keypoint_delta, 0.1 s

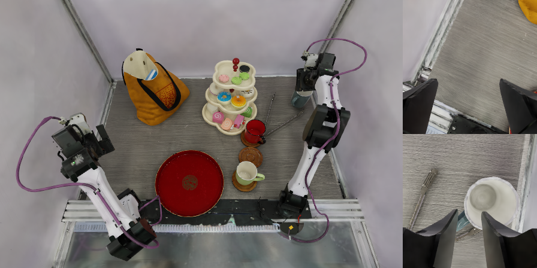R 441 820 721, -4 74 67, 100 -2 8, 31. L -422 716 366, -32 65 69, 91 1 42, 86. Camera 963, -4 86 50, 100 4 0

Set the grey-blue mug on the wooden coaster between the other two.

R496536513494504494503505495 L500500500
